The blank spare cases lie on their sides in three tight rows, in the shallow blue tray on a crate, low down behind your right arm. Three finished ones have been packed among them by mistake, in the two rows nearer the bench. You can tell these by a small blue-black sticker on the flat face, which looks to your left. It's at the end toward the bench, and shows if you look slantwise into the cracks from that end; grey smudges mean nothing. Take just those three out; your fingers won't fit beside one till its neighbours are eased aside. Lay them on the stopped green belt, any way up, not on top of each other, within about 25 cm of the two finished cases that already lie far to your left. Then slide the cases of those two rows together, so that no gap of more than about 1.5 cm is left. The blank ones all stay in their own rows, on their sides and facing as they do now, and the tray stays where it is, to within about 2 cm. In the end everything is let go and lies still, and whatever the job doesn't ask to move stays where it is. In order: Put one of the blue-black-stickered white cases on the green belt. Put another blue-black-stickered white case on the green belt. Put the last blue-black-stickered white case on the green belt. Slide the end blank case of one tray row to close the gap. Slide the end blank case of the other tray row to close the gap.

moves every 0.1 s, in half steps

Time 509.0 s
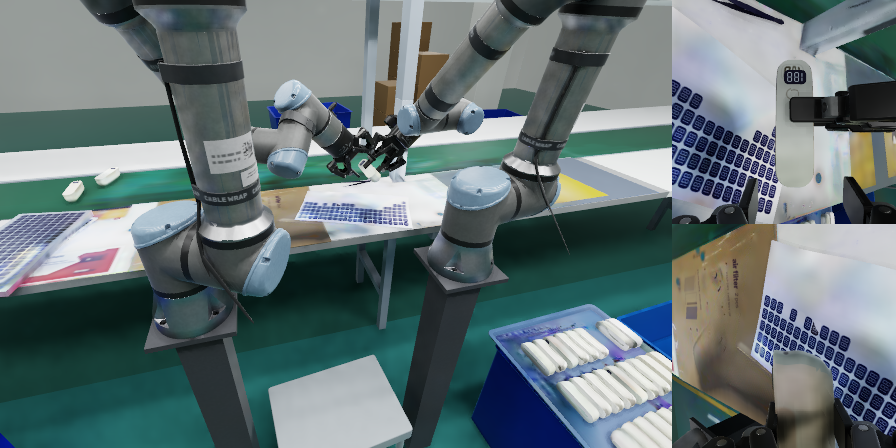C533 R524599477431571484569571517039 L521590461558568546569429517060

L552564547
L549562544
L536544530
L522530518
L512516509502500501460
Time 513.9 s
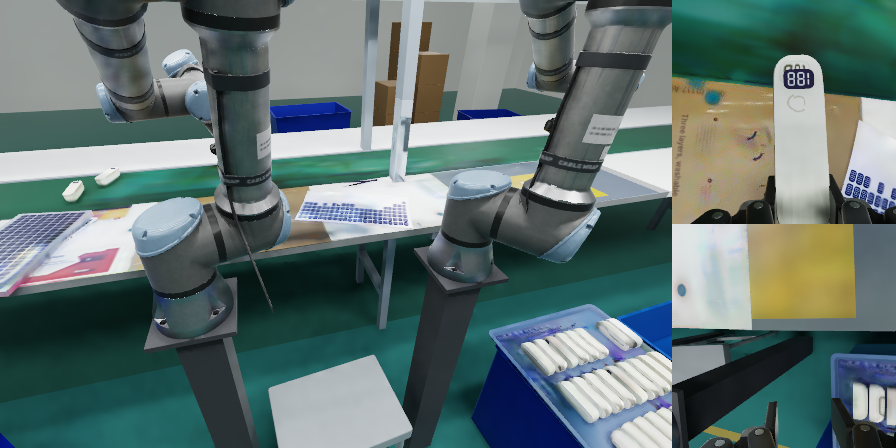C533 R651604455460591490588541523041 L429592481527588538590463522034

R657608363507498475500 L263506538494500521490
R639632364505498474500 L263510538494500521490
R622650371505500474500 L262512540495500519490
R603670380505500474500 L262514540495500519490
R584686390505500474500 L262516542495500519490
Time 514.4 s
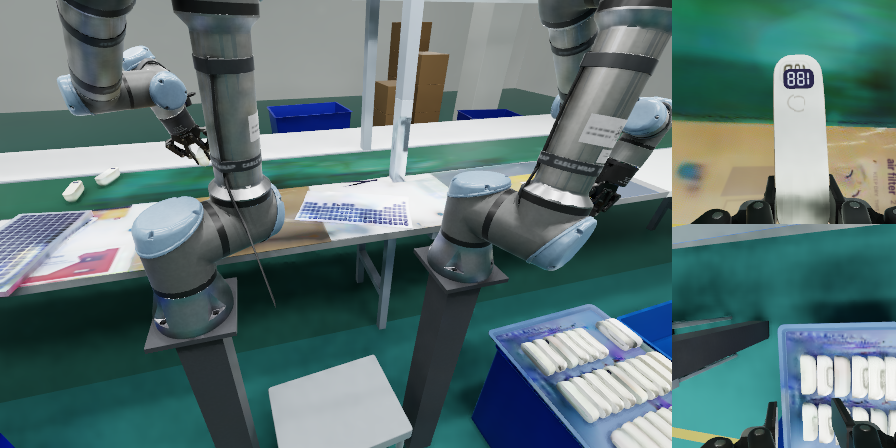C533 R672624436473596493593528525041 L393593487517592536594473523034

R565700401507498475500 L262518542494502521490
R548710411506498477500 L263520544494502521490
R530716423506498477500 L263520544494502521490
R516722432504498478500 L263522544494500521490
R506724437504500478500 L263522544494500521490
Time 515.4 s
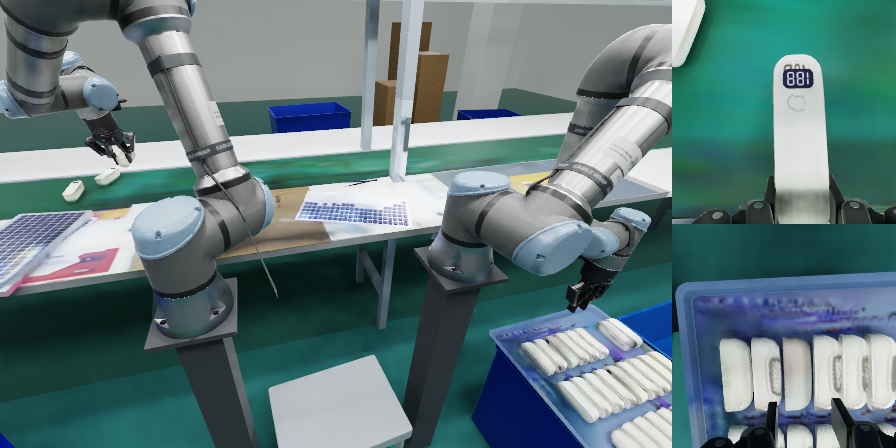C533 R680690417496600499596504526041 L323600500497595531597495524034

R495704470501498488500 L311584529497500512490
R494686476500500492500 L342596521498500508490
R494644484 L385588514
R495610488 L419576508
R496570493 L451554506
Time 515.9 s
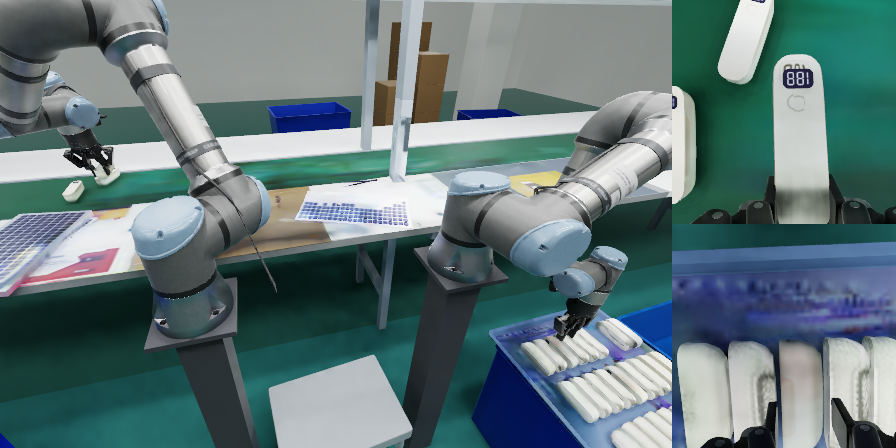C533 R680715413500600500596500527041 L301612503493595530597499524034

R497542495 L472534503
R499524498 L485520502
R499512498 L491510502
R499506498 L496506501
L498504501
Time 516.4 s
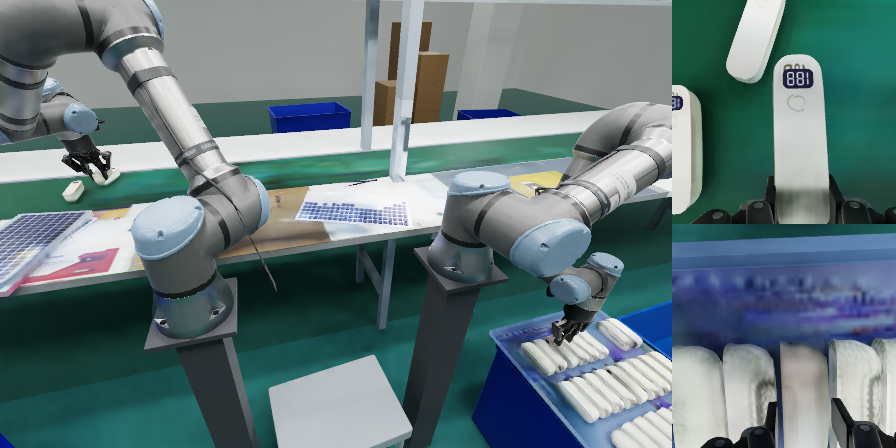C533 R679719413500600500596500527041 L298615503493595530597500524034

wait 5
R499504502 L502502501
R499508502 L502506501
R499514502 L502510499
R499518502 L504514499
R499518502 L505518497
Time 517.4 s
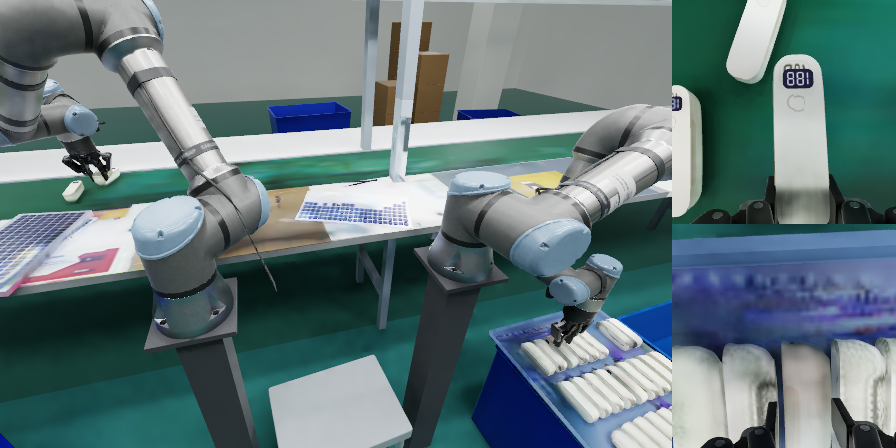C533 R679721413500600499596500526041 L298616503493595530597500524034

R499516502 L506518500
R499512502 L506518500
R499510502 L506518500
R499510502 L504518499
R499510502 L505518497
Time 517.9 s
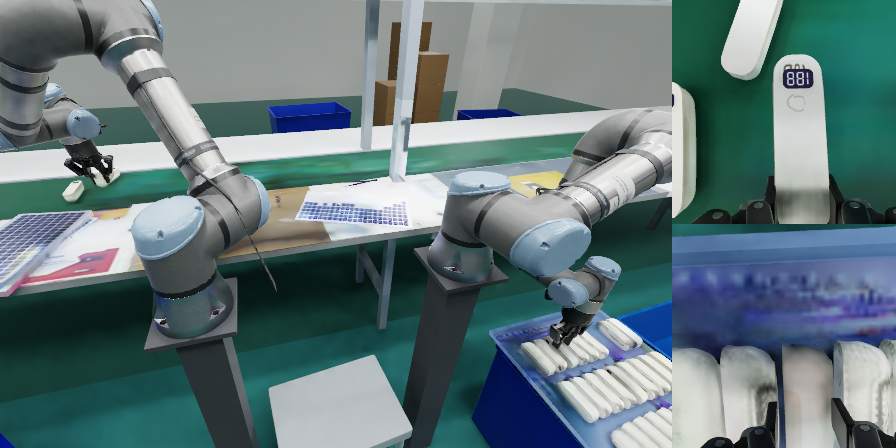C533 R679722413500600499596500526041 L298619503493595530597500524034

R499510502 L505518497
R499510502 L505518497
R501510502 L507518498
R501510502 L506518500
R501510502 L506518500
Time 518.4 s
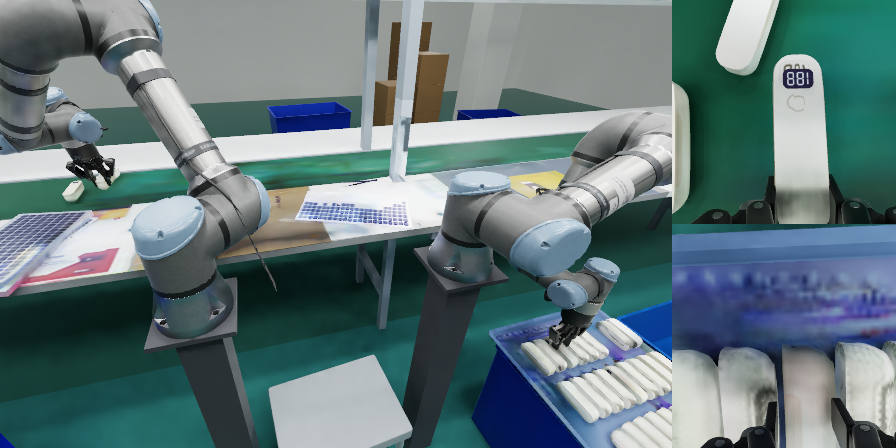C533 R679724413500600499596500526041 L299621503493595530597500524034

R499508502 L506516500
R505508503 L504516499
R509508504 L505516497
R509508504 L504516499
R507508504 L504516499
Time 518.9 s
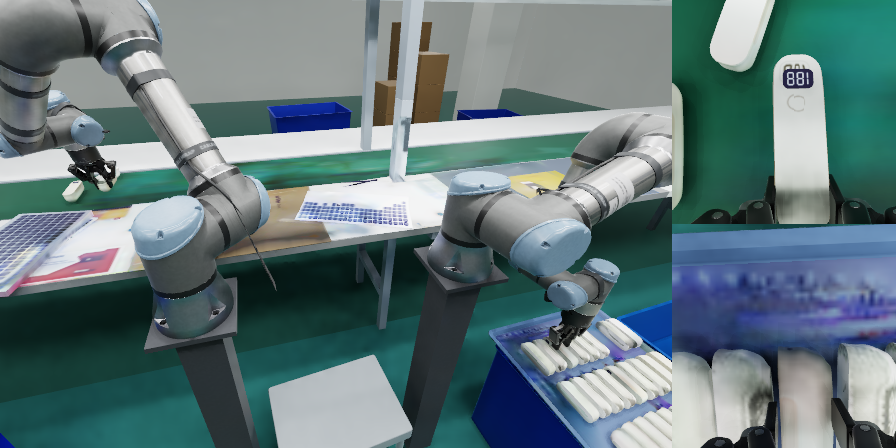C533 R680725413500600500596500526041 L299623503493595530597500524034

R505508503 L504516499
R504508501 L502516499
R502510501 L502514499
R500510500 L502514499
R500514500 L502514499
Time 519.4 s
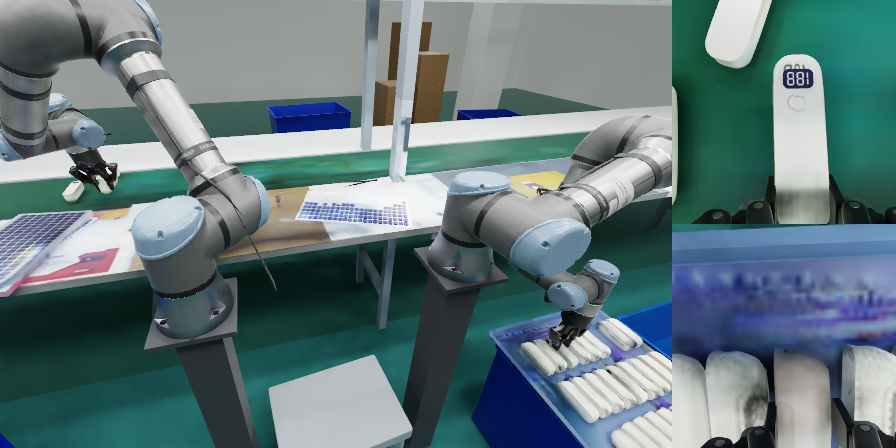C533 R680726414500600500596500526041 L299625503493595530597500524034

R500518500 L502514499
R500520500 L502514499
R500520500 L502514499
R500516500 L502514499
R500510500 L501514498
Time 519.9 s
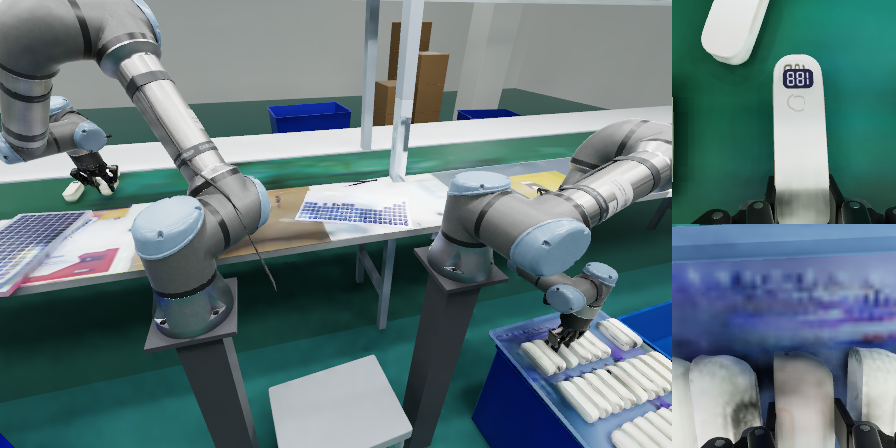C533 R680728413500600499596500526041 L300627503493595530597500524034

R500506500 L501512498
L501512498
R500500500501500502460 L502512499
R500496500501500502460 L502512499
R500494500501500502460 L502512499
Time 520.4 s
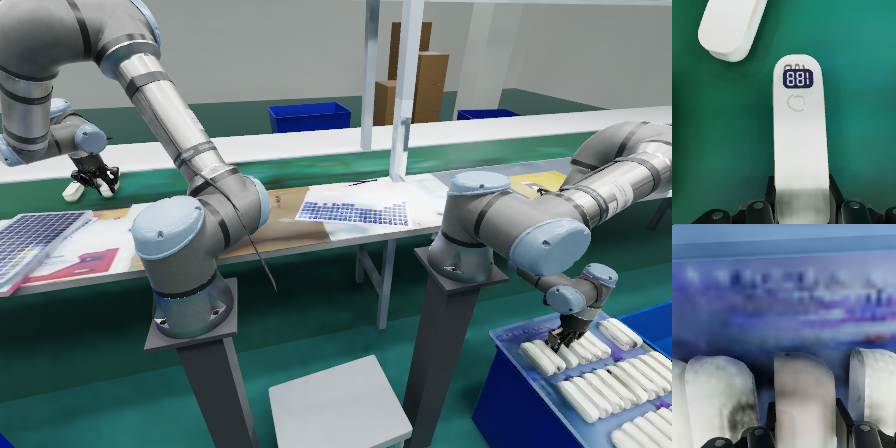C533 R680729413500600500596500526040 L300628503493595530597500524034

R501490502 L502512499
R503490503500500500461 L501512498
R503490503501500498461 L501512498
R505490503501500498461 L502514499
R505492503 L502514499
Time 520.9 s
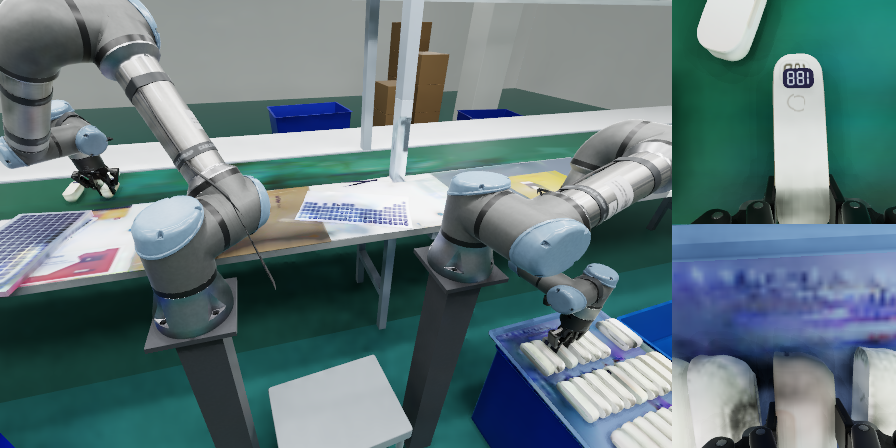C533 R680729413499600500596501526040 L299629503492595531597500524034

R505492503 L503514497
R500500500 L500500500500500500490
hold
L500498500
hold
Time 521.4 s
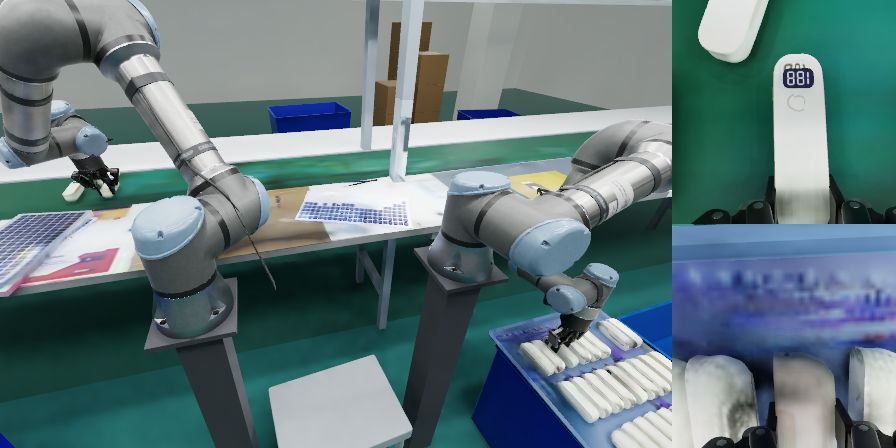C533 R680728413500600500596500526040 L299629503492595531597500524034

R496502499
R496502499
R496502499
R496490499 L501498498500500500518
R498478499 L501498498500500500518
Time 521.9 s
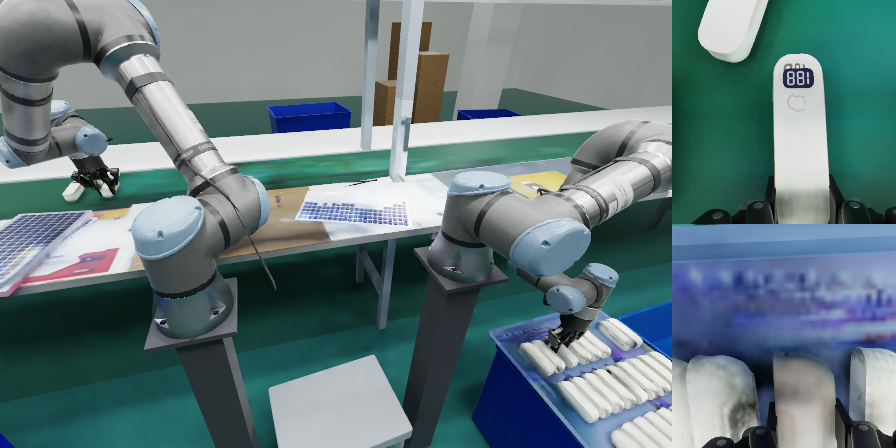C533 R680728413500600500596500527040 L299629503492595531597500524034

R500440500 L501498498500500500518
R503404503 L500498500500500500518
R508354510499500502490 L501486498500500500515
R508316519499500504490 L501474496
R507288529498502506490 L508442492
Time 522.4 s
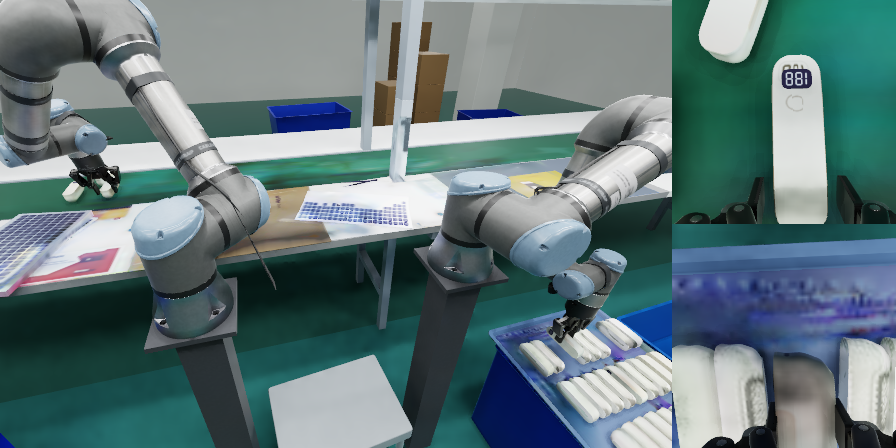C533 R679713414498600499596502526040 L299628503492595531597500523052

R505272536498502508490 L516416488
R502264542497502510490 L542404482501500498508
R501260546497502510490 L568400478502500494508
R498256547497502512490 L612412473503500490508
R498256549497502512490 L653426469504500486508
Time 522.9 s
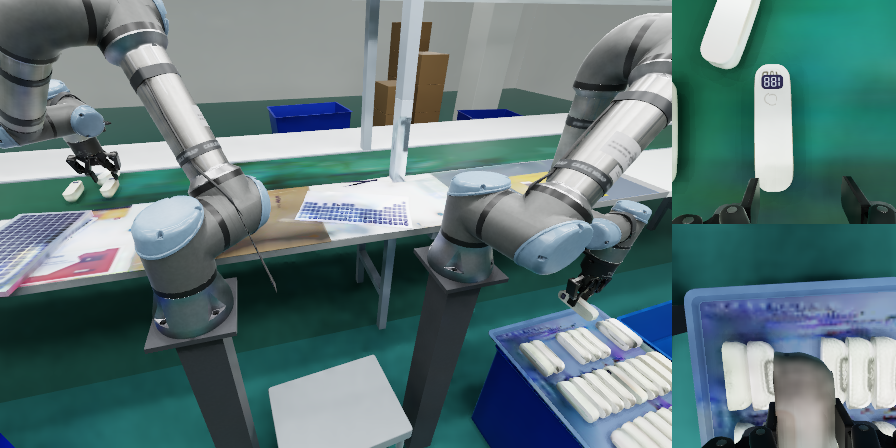C533 R680679420493600498596508525040 L307615500494595531597498523059

R492256554499502512490 L687438466504500485500
R485256556499502512490 L710444464505500483500
R477260566499504512490 L723448461505500483500
R464262573497504512490 L731450461505500481500
R447272585496504515490 L736450460505500481500
